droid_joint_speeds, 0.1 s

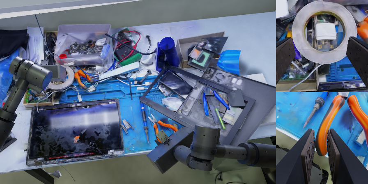R joints 133 -93 -134 -109 15 97 45, 326 -58 59, 51 16 -85, 48 -87 12, 14. L joints 51 99 -81 -82 -9 85 -27, 627 311 83, 46 -5 -89, -10 -100 0, 65. Camera 39 61 912, 50 -7 -86, -14 -99 0

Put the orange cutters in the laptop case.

[0.16, -0.19, 0.46, -0.17, 0.03, 0.97, 0.18, 1.00, 0.00, 0.00, 0.00, 0.00, 0.00, 0.00, 0.00, 0.16]
